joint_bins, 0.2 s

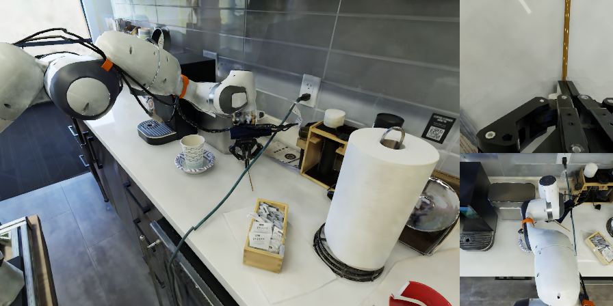R joints 1 55 0 -62 -12 117 -50, 768 -22 14, -2 -18 -98, -84 54 -8, 4. Camera 260 -571 539, 52 67 -53, 80 -61 1

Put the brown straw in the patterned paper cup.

129 122 128 130 129 119 128 1
